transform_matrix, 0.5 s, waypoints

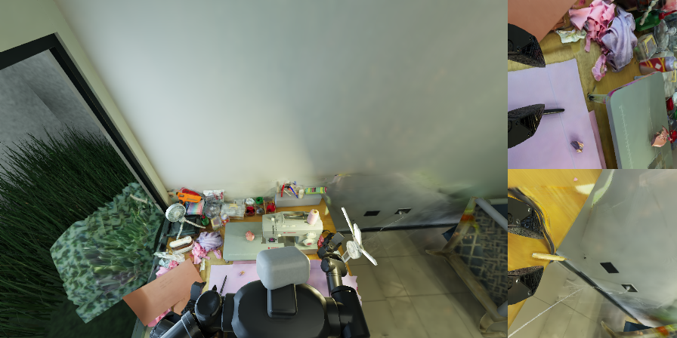R 483 -443 53, 59 -55 -59, -74 -67 -10, 36. L 167 349 101, 70 -16 -69, -22 -97 -1, 50. Camera -86 61 1338, 68 4 -73, 4 -100 -2
right matrix: 0.338 -0.737 0.585 0.483 -0.498 -0.668 -0.553 -0.443 0.799 -0.105 -0.593 0.053; gripper: 0.036
left matrix: 0.676 -0.224 0.702 0.167 -0.161 -0.975 -0.156 0.349 0.719 -0.008 -0.695 0.101; gripper: 0.050

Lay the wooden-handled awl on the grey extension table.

right matrix: 0.256 -0.803 0.539 0.493 -0.606 -0.567 -0.558 -0.454 0.753 -0.184 -0.631 0.038
left matrix: 0.676 -0.223 0.702 0.167 -0.161 -0.975 -0.155 0.349 0.719 -0.008 -0.695 0.101
